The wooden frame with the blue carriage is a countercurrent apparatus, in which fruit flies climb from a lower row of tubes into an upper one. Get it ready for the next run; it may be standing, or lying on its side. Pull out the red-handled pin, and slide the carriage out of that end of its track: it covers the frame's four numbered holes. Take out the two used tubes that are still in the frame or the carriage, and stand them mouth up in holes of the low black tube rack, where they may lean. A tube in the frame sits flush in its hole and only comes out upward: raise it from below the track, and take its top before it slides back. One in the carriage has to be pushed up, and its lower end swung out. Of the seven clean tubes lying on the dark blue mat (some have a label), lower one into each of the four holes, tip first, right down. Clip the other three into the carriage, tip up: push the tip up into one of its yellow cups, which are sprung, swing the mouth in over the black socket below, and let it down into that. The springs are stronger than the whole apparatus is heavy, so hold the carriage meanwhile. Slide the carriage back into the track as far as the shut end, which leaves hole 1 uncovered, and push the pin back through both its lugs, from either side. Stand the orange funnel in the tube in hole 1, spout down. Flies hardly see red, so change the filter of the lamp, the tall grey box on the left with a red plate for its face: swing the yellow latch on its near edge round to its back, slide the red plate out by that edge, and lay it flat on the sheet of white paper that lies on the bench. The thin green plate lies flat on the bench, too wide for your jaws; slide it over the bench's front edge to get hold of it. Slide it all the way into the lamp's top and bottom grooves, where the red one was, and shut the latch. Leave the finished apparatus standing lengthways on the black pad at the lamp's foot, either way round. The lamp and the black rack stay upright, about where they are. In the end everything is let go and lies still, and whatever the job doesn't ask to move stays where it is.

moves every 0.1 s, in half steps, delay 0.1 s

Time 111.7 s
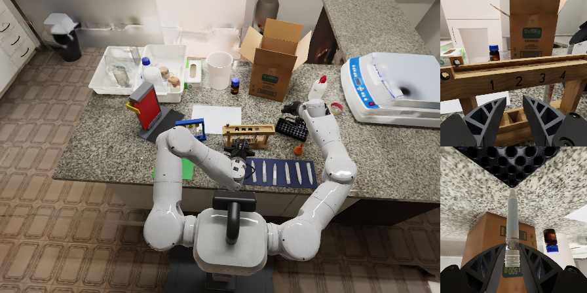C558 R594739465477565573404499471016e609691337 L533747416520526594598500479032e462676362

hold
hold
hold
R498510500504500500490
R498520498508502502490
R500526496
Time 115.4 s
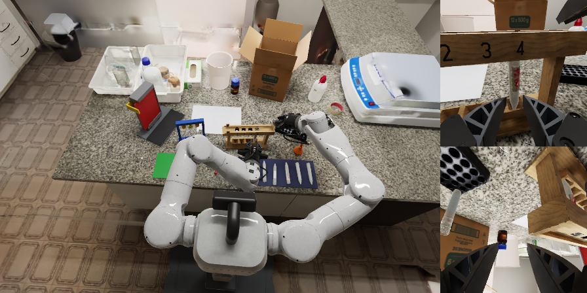C558 R574734437453563562420500440037e623688319 L550758419520526594598500479032e478688362

R446484457500476498500
R465488472500484500500
R471490475498488500500
R473492477500488500500
R473490477500488500500
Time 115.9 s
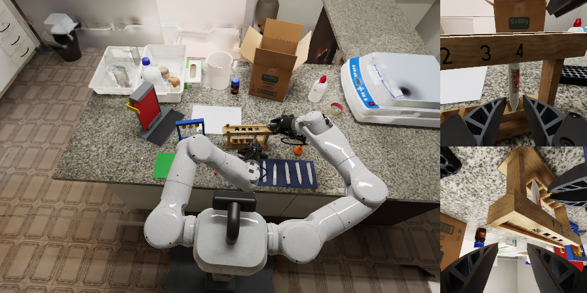C558 R564731428444564553431500428037e624687318 L550758419520526594598500479032e479687362

R481492481500490500500
R483494485500492498500
R487496489500494498500
R488496491500494500500
R490496493
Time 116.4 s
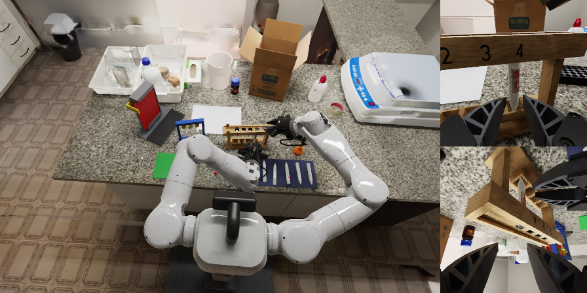C558 R559730424441564549436500423037e624686317 L550758419520526594598500479032e479687362

R490496493500496500500
R490496493
R490496493500496500500
R494496494
R498496498
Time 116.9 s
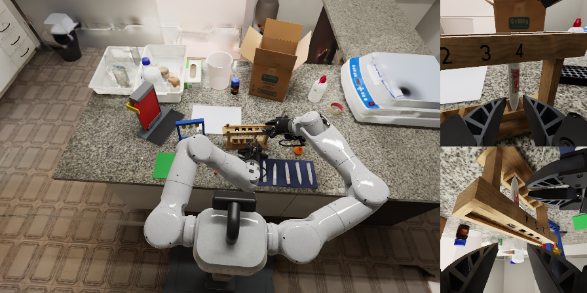C558 R557730423439564547439500421037e624686317 L550758419520526594598500479032e479687362

hold
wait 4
L503508520
L508514538
L504518542
L504516538
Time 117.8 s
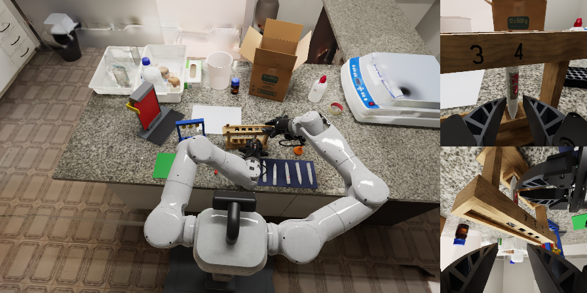C558 R556729422439564547439500421037e624686317 L552759424521525594598500478032e479689362

L501510522
L498506506
L500504498500498500469
L500504498500498500469
L500504498498500500483
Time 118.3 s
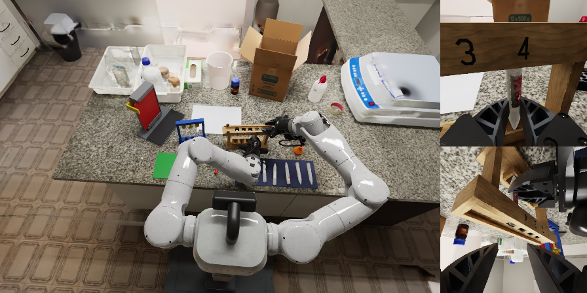C558 R556729422439564547439500421037e624686317 L552760428520525595598500479016e479692362

L500504498498500500487
L500502498500500500487
L500502498500500500487
L500490498
L500476498
L500464500
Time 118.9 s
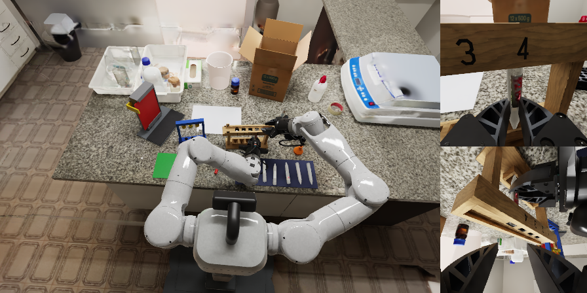C558 R556729422439564547439500421037e624686317 L552760427520526594598500479014e479691362

L498458504
L498458506
L498458506
R490512506 L498470504
R483520511 L498484504
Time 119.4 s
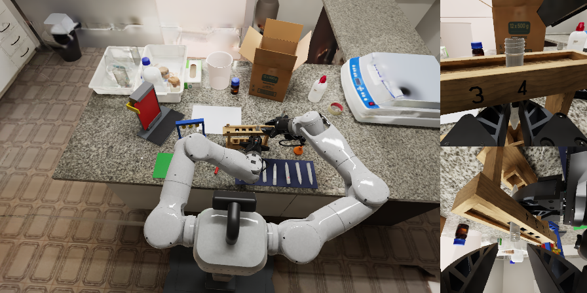C558 R556730423439564547439500421037e624686317 L552752427520526594598500479014e477686362

R481522511500498498500 L498492504
R486516509 L498492504
R490514508 L498492504
R492514508 L500492504
R492512508 L500496502
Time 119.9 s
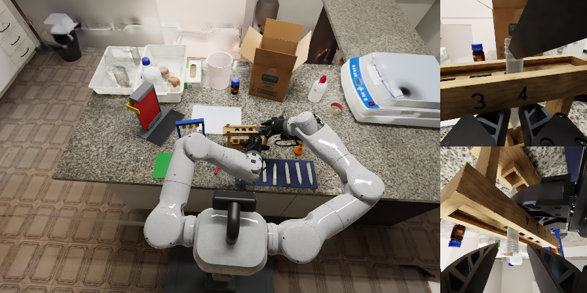C558 R552733425439564546440501420037e622686321 L552751427520526594598500479014e476685362

R492512506
R494512506
R494510506
R496508506
R498506504 Le506490498
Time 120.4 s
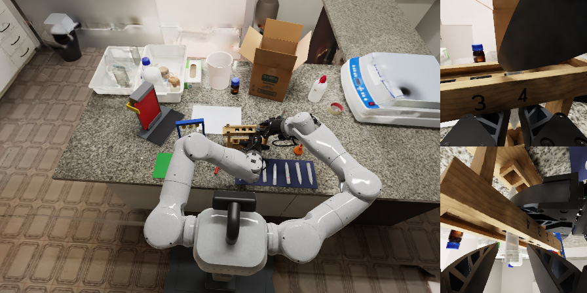C558 R550735426439565546440501420037e621687322 L552751428520526594598500479014e476685362

R500504502 Le506490498
R502502502500500500463
R502502502500500502463
R500502502500500500478
R500502500500500500486
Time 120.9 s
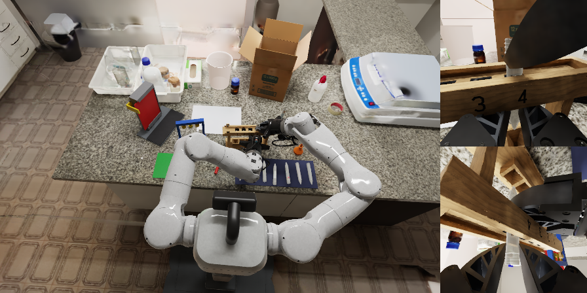C558 R550736426439564546440500420016e621687323 L552750428520526595598500479014e477684362

R500502500500500500486
R500502500500500500486
hold
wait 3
L500498500500500500519
L500498500500500500519
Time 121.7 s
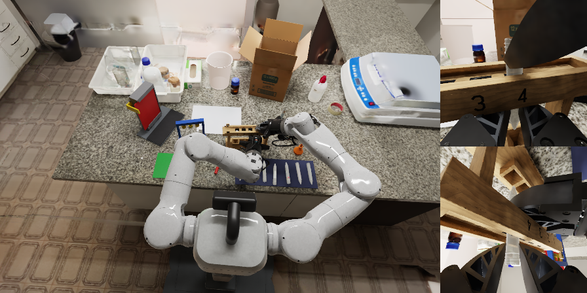C558 R550736426439564546440500420016e621687323 L552751428520526595598500479016e477684362

L500500500500500500514
hold
hold
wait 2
R500468500
R500438500
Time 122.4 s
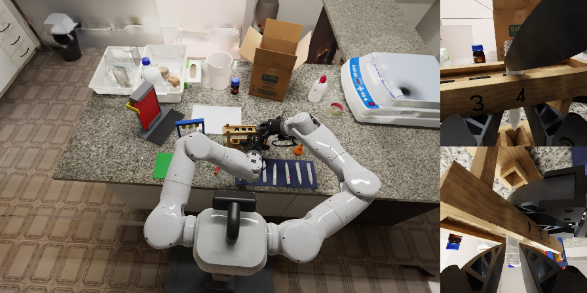C558 R550736426439565546440500420016e621687323 L552751428520526595598500479032e477684362

R500450504
R500454502 L493492472
R500442500 L485484445
R498450502 L492486460
R498454502 L480484467496504504539
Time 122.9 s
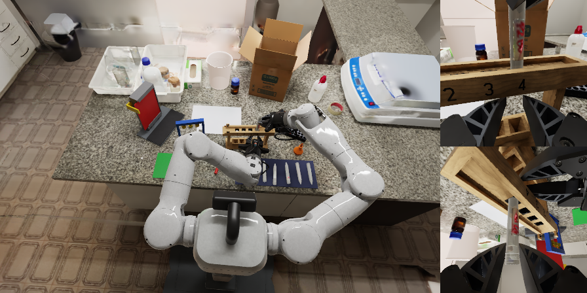C558 R550722426439564546440500420016e620682322 L551749421520526595598500479032e476681362

R500446500 L462482456492504508539
R500450502 L470482467494504506524
R506464506500504500490 L465484476493506510505
R512468509498506500490 L447484473487508515500e447444487
R511462511500506500490 L443480473489508515500e441440483
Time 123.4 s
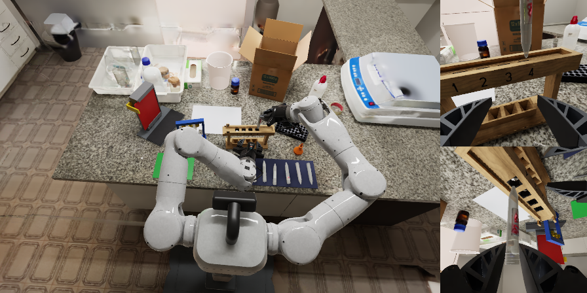C558 R551712427440565547439500421016e619679322 L542747412522535591596506474070e468673360

R525478523500514498490 L439476477489510517500
R538492534498520498490 L435482475485510517500
R544500538498522498490 L431478477487508517500
R546508540498522498490e492488504 L435478475487510517500
R548516538498522498490e492488504 L433480475487510517500
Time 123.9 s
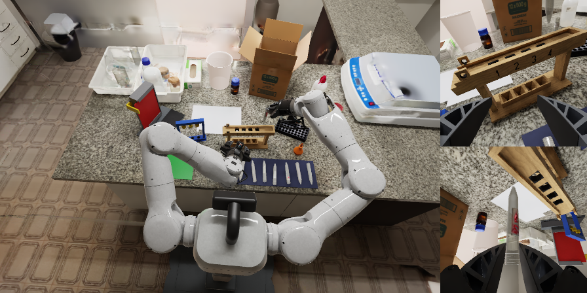C558 R559709434448566554428500431016e618678323 L526744404523551583591518463070e450661355

R550520536500522496490 L435480477489508517500
R548530532500520498490 L439482481489510517500e420486460
R547544528498520500490 L441484481489512517500e418492458
R545544524500518502490 L447486485491510512500
R545546520502516502490 L451490488493510512500
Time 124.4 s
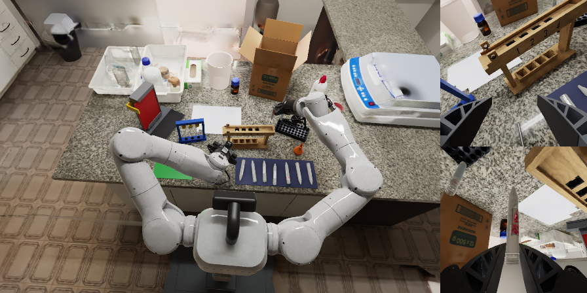C558 R571716443460567563416501446016e617678325 L511741398522564573583528451070e431655345

R547552520500516502490e506514498 L453492490495512514500
R545558518500516504490e504514500 L453492490495514516500
R529536511500510502490 L474492495496508508500
R526540507500508500490 L474494497498510508500
R535548514502512502490 L464500494495518516500
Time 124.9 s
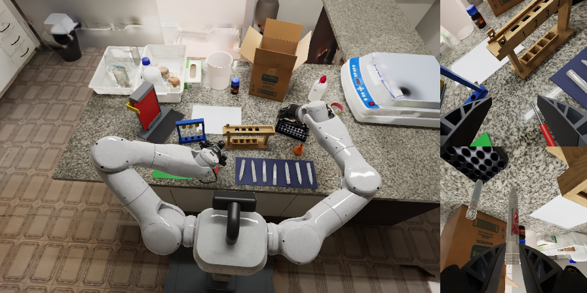C558 R581727447467565568410501456016e619682324 L501740395522571567573534440070e419654336

R535552510498512502490 L464498496497514512500
R520550505498506500490 L466498504499518514500e457522474
R508550504 L464508502497528518500e455530474
R504538500 L464510508499530516500
R502514500 L466512510501530518500
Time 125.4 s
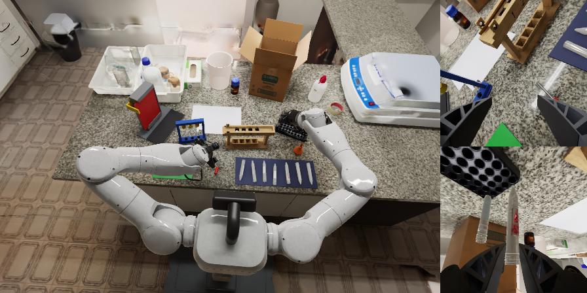C558 R586739449470565570408500461016e619686325 L492742395524576560551543425070e410658329

L469512512501530518500
L469512512501530518500
L467512514501530518500
L469512514501530520500
L467512514503530520500
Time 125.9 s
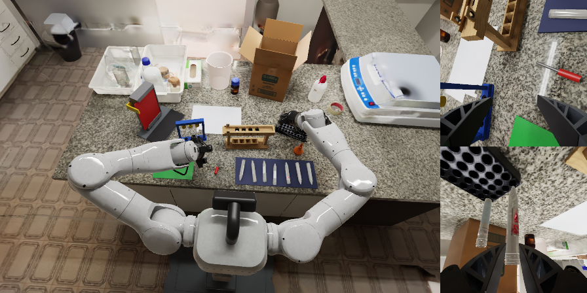C558 R586739449470565570408500461016e619687326 L485746397528581552518549415070e405660324

L469514512503532520500
L467514512501532520500
L467512512501532520500
L467512514501532520500e506492500
L467514512501532520500e506496504
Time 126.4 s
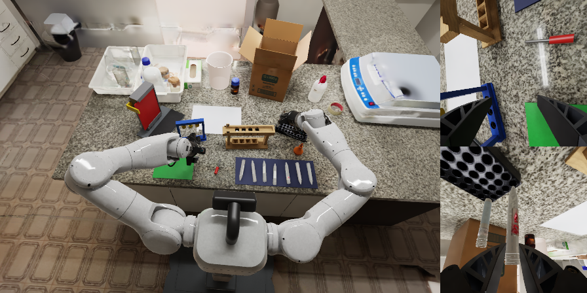C558 R586740449470565570408500461016e619687326 L478749400528585545482551416070e407655323

L469516512501530520500
L466518510501530520500
L468518510501532520500
L466518510499532522500
L466518510499532522500
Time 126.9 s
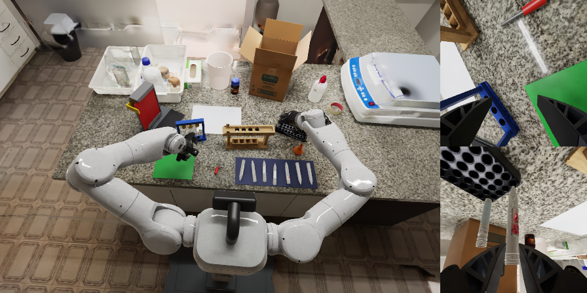C558 R586740449470565570408500461016e619687326 L470753402526589538448546428070e410653324

L466518510501532520500e505504514
L466520510501532520500e503508514
L470518509499532518500
L470516509499532520500
L468518510501532522500
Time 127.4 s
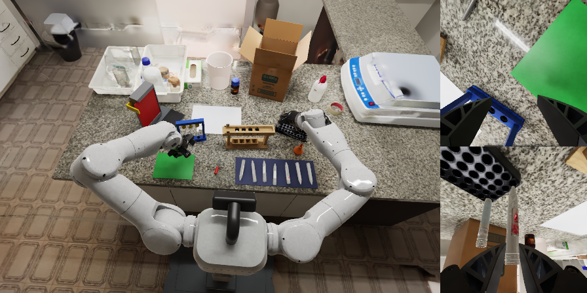C558 R586740449470565570408500461016e619687326 L463756405521593532423535446070e412653327

L468520508501532520500
L470518509499532520500
L468518510499532520500
L470518509501534520500e501512514
L472516507501530518500e497514510
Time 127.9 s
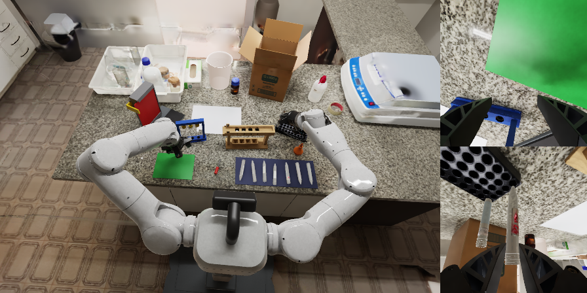C558 R586740449470565570408500461016e619687326 L454761408510596527404517477070e416653331

L480512507501524512500
L484510507501520510500
L492508502500510506500
L494506500498508504500
L492506502500512506500
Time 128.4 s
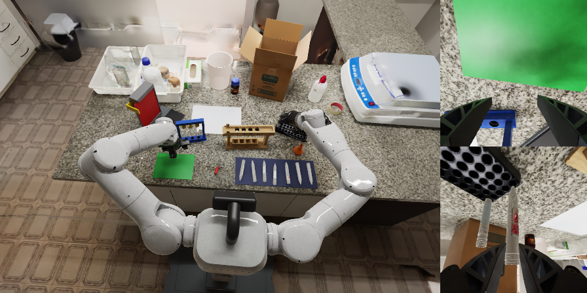C558 R586740449470565570408500461016e619687326 L450763409506596526400507495070e416654333

L490506504500512508500
L492508502498512506500
L492506504500512506500
L494504502500510506500
hold
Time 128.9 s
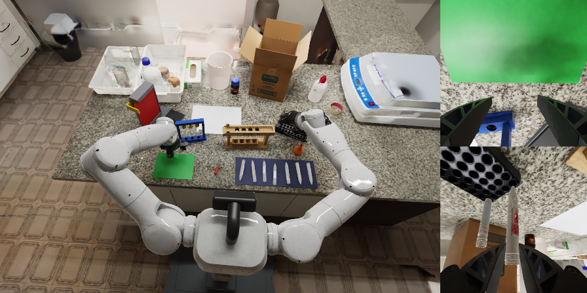C558 R586740449470565570408500461016e619687326 L447764410502597526400501505070e417655334

hold
hold
hold
R500508500502502500490 L500522508
R500516500 L499544516
R498522496 L498542508
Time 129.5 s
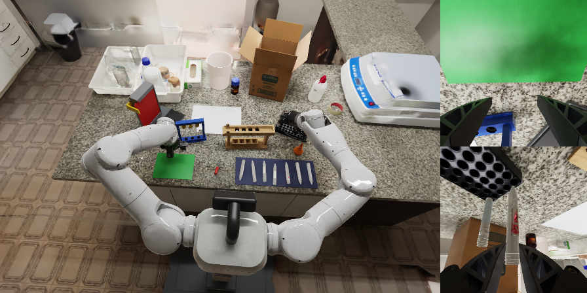C558 R586740450471564571408501462016e619687326 L447767412502596526400500507070e417656336

R500520496 L500528500
R502524496 L500514498
R502524498 L500510496
R502516498 L500508494
R502506500 L500510494
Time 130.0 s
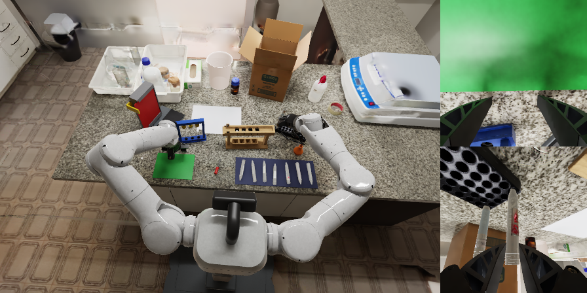C558 R585745449471564571408500462016e619689326 L447772412502597526400500507070e418659339

L497506486
L495504476
L494504462
L492502456
L494502452e468504470
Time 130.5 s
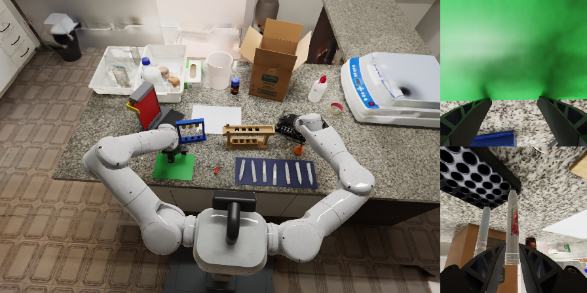C558 R586745449471564571408500462016e619689326 L447773407502596527400500507070e415658336

L493504450e466506468
L496504454
L494504460
L494504466
L495504478
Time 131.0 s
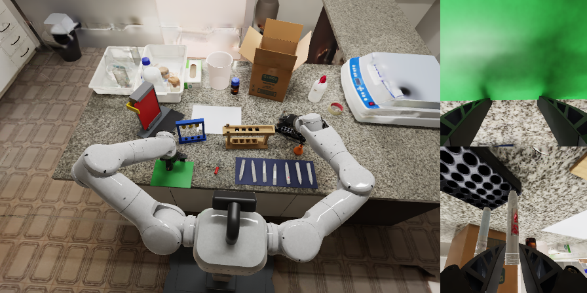C558 R586745449471564571408500462016e619689326 L446773398502596527400500507070e410658330

L497504480
L495504478
L495504480
L495504482
L495504482
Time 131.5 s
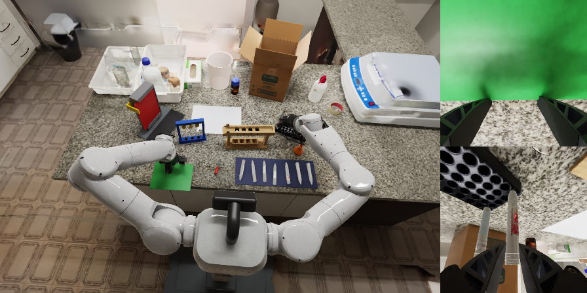C558 R586745449471564571408500462016e619689326 L446773394502596527400500507070e408658327

L495504480
L495504482
L497504488
L498504492
L498504492
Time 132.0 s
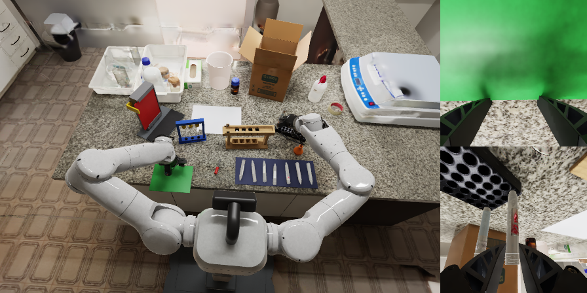C558 R586745449471564571408500462016e619689326 L446773392502596527400500507070e407658325

L498504492
L498504494
L498504494
L498504494
L498504494
R500500500500500502531 L498478502500500500500
R500500500500500502531 L498454508502500500500
R502500500500500500523 L504444530516496501466
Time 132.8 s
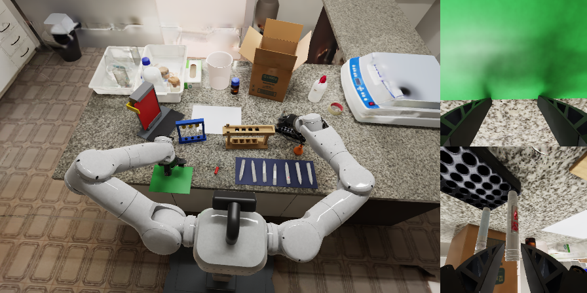C558 R586746449471564571408500462031e619689326 L446771391502597525400500507070e407657324

R502498500500500500505 L506450536522494501466
R509480478 L510462538528494501480
R518462457 L510468546534492500500
R525464443494498498490 L510476540534494500500
R523478435488498497490 L510476540534494502500
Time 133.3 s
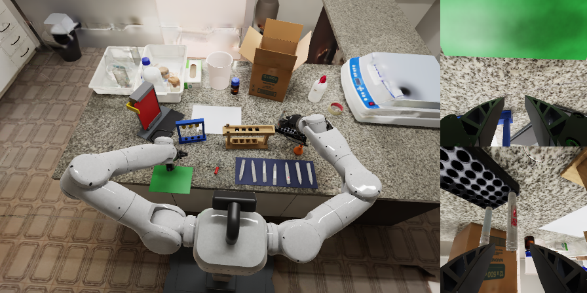C558 R588741443470565570408500461043e622688321 L447761401499588548400498501037e406656320

R512486461494498498494 L507486522518496501500
R510498459490498495500 L511490517516498499500
R513510439480496491500 L510482532526494501500
R513504445482496495500 L509488524520496501500
R515508445480498495500 L509488524520496501500
